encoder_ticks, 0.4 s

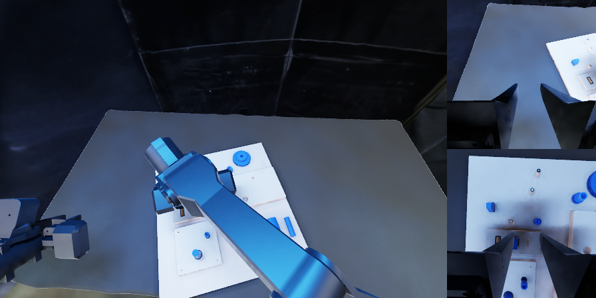R joints 45 123 102 -50 9 26, 361 82 81, 33 12 -94, 31 -95 -1, 36. L joints 30 57 41 -37 19 22, 259 338 154, 67 2 -75, 4 -100 0, 31. Camera 173 -18 561, 57 7 -82, 6 -100 -4
2565,3451,3205,1482,2146,2344,36,2395,2691,2519,1628,2259,2293,31

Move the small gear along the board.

2449,3465,3152,1622,2092,2169,36,2395,2691,2519,1628,2259,2293,32
